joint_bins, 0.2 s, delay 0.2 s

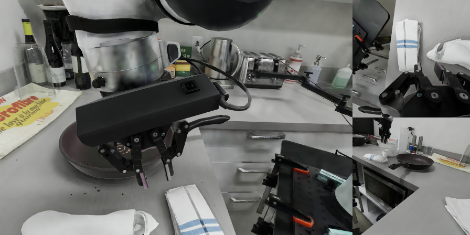R joints -1 16 38 -121 -12 120 92, 411 297 143, -19 -13 -97, 71 67 -23, 35. Camera 280 534 389, 36 -82 -45, -90 -44 8

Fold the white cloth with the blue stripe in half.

128 129 128 128 128 128 128 102
